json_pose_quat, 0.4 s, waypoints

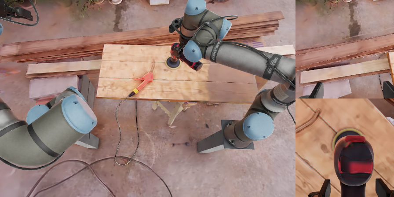R 396 -171 881, 0 0 -100, 71 -70 0, 70. L 378 555 1120, 49 -1 -87, -2 -100 0, 88. Camera -200 -3 1714, 36 1 -93, 4 -100 0
{"right": {"position": [0.396, -0.171, 0.881], "rotation": [0.001, -0.923, -0.385, -0.001], "gripper": 0.070}, "left": {"position": [0.378, 0.555, 1.120], "rotation": [0.004, 0.967, -0.010, 0.256], "gripper": 0.088}}

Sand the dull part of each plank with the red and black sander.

{"right": {"position": [0.395, -0.171, 0.860], "rotation": [0.000, -0.923, -0.385, 0.000]}}
